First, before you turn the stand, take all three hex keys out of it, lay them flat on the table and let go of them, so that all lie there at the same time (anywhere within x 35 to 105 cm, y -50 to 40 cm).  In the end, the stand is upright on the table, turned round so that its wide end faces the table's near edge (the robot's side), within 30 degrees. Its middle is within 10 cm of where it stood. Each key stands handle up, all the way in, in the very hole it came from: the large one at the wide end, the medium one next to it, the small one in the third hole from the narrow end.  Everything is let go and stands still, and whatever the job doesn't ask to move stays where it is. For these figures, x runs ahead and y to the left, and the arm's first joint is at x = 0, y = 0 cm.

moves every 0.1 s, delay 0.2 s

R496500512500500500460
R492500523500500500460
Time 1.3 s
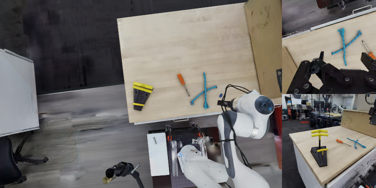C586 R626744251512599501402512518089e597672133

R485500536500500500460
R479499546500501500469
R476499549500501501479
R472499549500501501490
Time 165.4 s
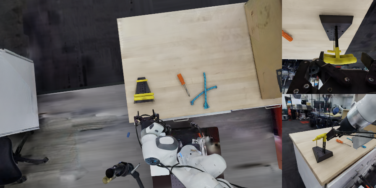C586 R508765242492574566401500488089e600671137

hold
hold
hold
hold
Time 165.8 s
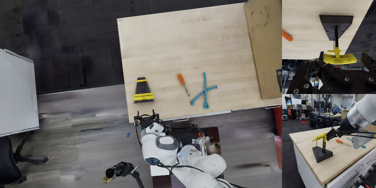C586 R508765242492574566401500488089e600671137

hold
hold
hold
hold
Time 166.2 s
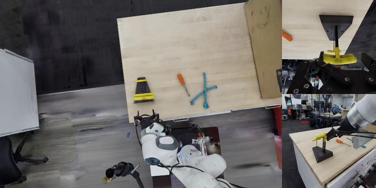C586 R508765242492574566401500488089e600671137

done
